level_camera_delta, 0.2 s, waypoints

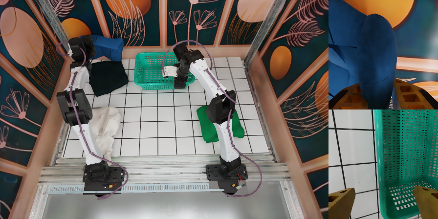R 64 784 635, -23 93 28, -1 -29 96, 76. L -406 672 813, -3 17 98, 1 -98 17, 16. Camera 946, -1 87 49, 100 1 0

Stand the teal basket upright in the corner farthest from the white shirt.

R502501498500500500499 L488504509504494499484
